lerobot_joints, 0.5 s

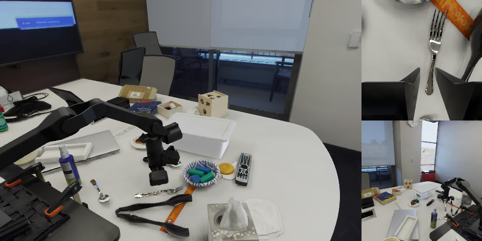R joints -25 162 128 -55 0 24, 463 -218 53, 2 -1 -100, -76 -65 0, 25. Camera -40 -629 620, 77 46 -44, 50 -87 -4
{"j1.pos": -25.2, "j2.pos": 162.0, "j3.pos": 128.3, "j4.pos": -55.3, "j5.pos": 0.2, "j6.pos": 23.9, "grip.pos": 29}

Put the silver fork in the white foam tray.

{"j1.pos": -27.0, "j2.pos": 162.5, "j3.pos": 128.7, "j4.pos": -55.7, "j5.pos": 0.1, "j6.pos": 25.1, "grip.pos": 29}
